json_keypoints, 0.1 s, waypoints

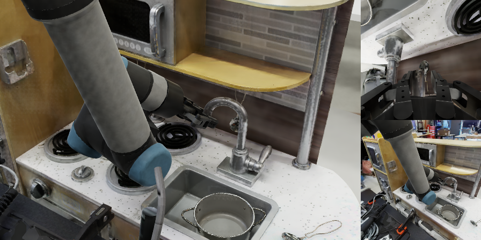R 734 -79 134, 70 -37 -61, 47 88 0, 32. Camera 13 -504 693, 68 47 -56, 57 -82 0
{"arm": {"points": [650.7, -34.7, 207.3, 722.4, -101.8, 133.5, 746.6, -56.3, 133.7]}}

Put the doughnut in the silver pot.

{"arm": {"points": [639.2, -30.1, 215.4, 710.1, -98.8, 141.9, 735.8, -50.5, 142.0]}}
